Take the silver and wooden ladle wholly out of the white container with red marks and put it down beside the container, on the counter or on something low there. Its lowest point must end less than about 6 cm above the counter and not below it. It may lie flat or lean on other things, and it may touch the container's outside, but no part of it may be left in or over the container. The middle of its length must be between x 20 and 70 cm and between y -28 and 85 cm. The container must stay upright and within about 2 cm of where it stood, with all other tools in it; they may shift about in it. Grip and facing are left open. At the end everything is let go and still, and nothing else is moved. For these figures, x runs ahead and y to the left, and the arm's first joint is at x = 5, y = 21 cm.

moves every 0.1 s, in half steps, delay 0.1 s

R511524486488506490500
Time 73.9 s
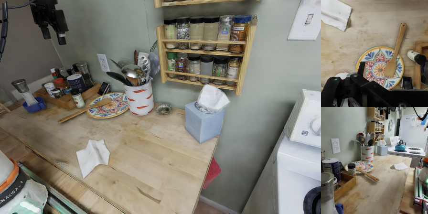C534 R404529398482598500418485555089e363470292

R525548473477510479500
R537566461467514467493
R542572454463516461493
R546568452464516459491
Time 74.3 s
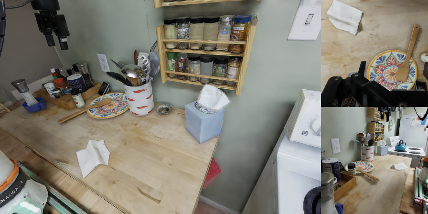C534 R408536394493599487420502560081e362470294

R550562452466516457500
R552554454468514453495
R554548456470514451500
R554542458472512449494
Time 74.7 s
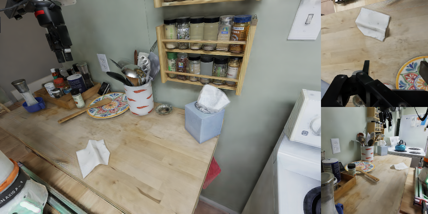C534 R413544387509595471427526563077e361470297

R555538460474510449500
R555532464476506447494
R555528466478504447500
R555524470480502445495
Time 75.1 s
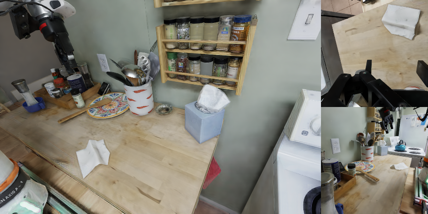C534 R420550381530585457439552560070e359469301

R555520472482502445500
R555518476484498445494
R555514480486496444500
R556512486488494444494
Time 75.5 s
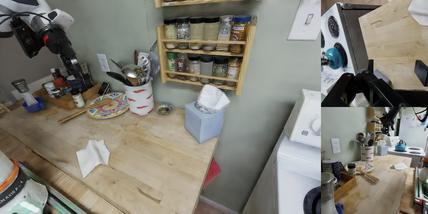C534 R427553377551568448457573553064e358469304

R554510490488492444500
R552508494490490444494
R550506500492488444500
R548506504494484444494
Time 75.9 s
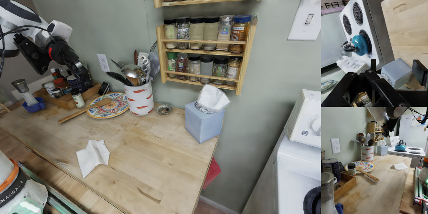C534 R435554375570548446477585547058e358469308

R546504508494482446500
R542502512496480446495
R539502515496480446500
R535500521498478446494
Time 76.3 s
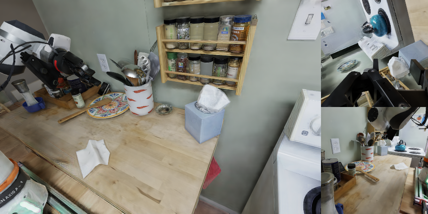C534 R441555377584525453497590543052e360468315

R533502525500476448500
R529506531502472450493
R527508537502470452500
R521512539504468456494
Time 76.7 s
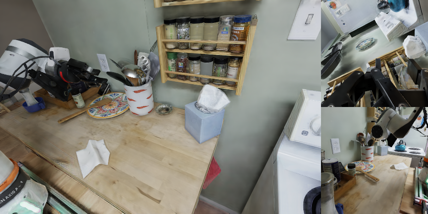C534 R445555380593502464516588544045e365468323

R515514539505470462500
R511516534505474470500
R507514530503478476500
R505510526503480480500
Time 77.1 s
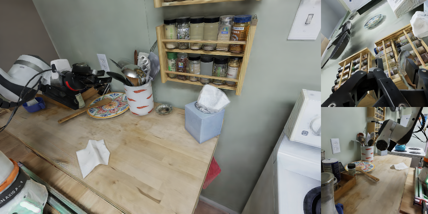C534 R448557386596483479525583549040e375470334

R503508524503482482500
R501506522503482484500
R501506522503482484500
R499504518503484486500
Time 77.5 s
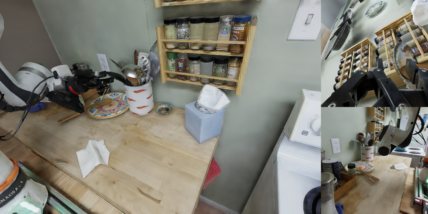C534 R448558389596477486527581553040e381471340

R498502512502490490500
R500500506500494492500
R500496504500494494500
R500494504500496496500
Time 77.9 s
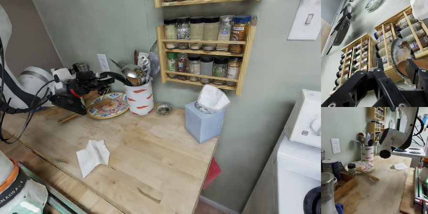C534 R448560390596474489528580554040e383473342

R500492504
R500494502
R500496500
hold
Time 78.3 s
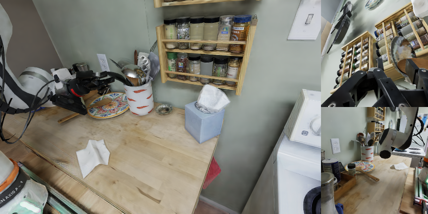C534 R448559391596473490528579554040e384473343

hold
hold
hold
hold
R530494501502500498488
